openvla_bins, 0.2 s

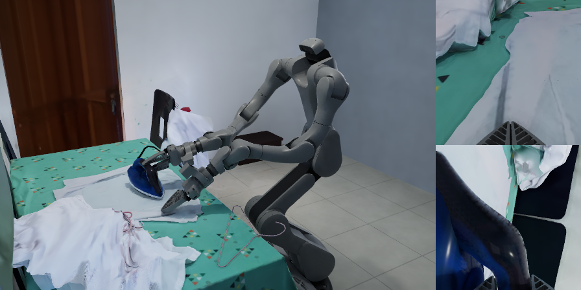R -322 98 1777, -89 35 -29, -13 -80 -58, 32. L -219 266 1612, -77 64 -8, -36 -32 88, 0. Base. Camera 825, 0 -94 -34

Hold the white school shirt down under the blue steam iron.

128 132 129 128 128 127 0 128 131 129 128 128 127 0 128 128 128
